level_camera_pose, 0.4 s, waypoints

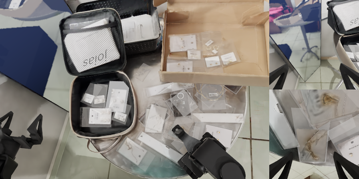R 103 727 8, -1 100 2, 73 -1 69, 80. L -432 633 126, 10 38 92, 99 1 -11, 99. Camera 750, -12 95 30, 99 13 0
R526682252499600502573499569080 L392658281510538592599501489099

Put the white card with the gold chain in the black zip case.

R526685251501600500572500570080
